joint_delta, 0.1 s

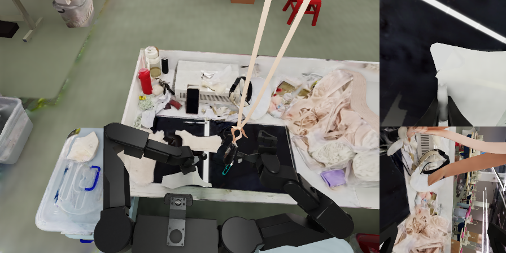R joints -81 75 33 -132 -60 40 82, 343 -296 326, 94 1 -35, 35 -1 94, 99. L joints 94 -14 -106 111 98 30 -70, 337 -14 15, -2 -2 -100, -91 -41 3, 9. Camera -104 -29 1082, 55 1 -83, 6 -100 2

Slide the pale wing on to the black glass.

L518489485441497432500491
